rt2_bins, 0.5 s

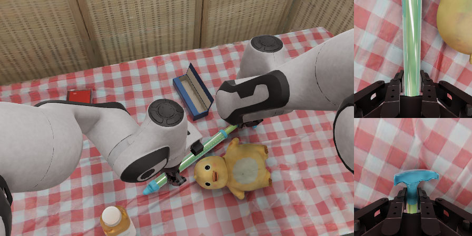R 550 -260 31, -2 2 -100, -90 -44 1, 17. L 428 -9 28, -1 2 -100, -90 -44 0, 25. Camera 117 31 867, 50 -11 -86, -22 -98 0

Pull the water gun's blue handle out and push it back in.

0 128 129 128 128 128 128 105 128 128 128 128 128 128 105
